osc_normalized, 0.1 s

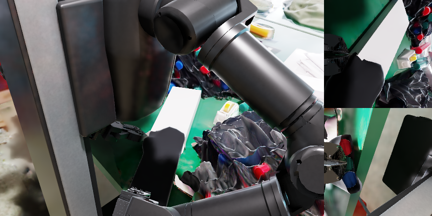R -62 -146 38, 51 45 -74, -51 84 15, 0. L 137 81 25, 80 -26 -54, -31 -95 0, 1. Camera -402 -561 716, 57 59 -57, 72 -70 0

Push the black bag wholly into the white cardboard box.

[0.000, 0.000, 0.000, -0.003, -0.001, -0.004, 1.00, 0.000, 0.000, 0.000, 0.000, 0.000, 0.000, 1.00]
